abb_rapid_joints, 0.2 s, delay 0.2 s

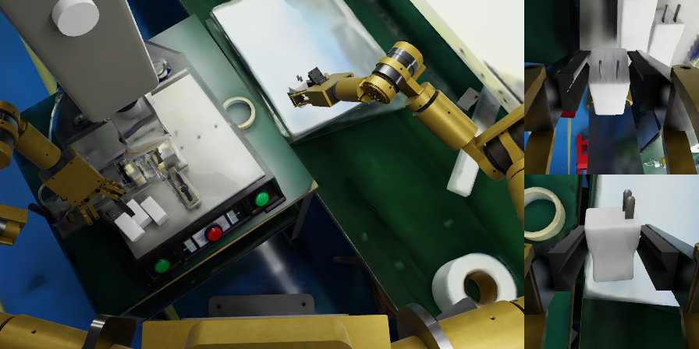R joints -32 68 44 -77 42 77 17, 611 -114 227, 46 31 -83, 55 -83 0, 42. L joints 37 56 -60 -109 -91 119 -121, 276 321 258, -26 -32 -91, 67 -74 7, 32. Camera 12 3 1337, 32 -1 -95, -3 -100 0
T_ROB_R: MoveAbsJ [-31.8,67.5,43.6,-76.5,41.9,77.1,17.5], vmax, fine, tool0;
T_ROB_R: g_MoveTo 41.6;
T_ROB_L: MoveAbsJ [37.1,55.8,-59.9,-109.4,-91.1,118.6,-120.9], vmax, fine, tool0;
T_ROB_L: g_MoveTo 32.3;

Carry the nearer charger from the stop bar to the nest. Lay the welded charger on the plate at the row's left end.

T_ROB_R: MoveAbsJ [-33.0,68.3,44.4,-73.8,56.9,68.1,-9.5], vmax, fine, tool0;
T_ROB_R: g_MoveTo 0.0;
T_ROB_L: MoveAbsJ [44.0,54.2,-62.3,-89.5,-88.7,116.2,-101.1], vmax, fine, tool0;
T_ROB_L: g_MoveTo 0.0;
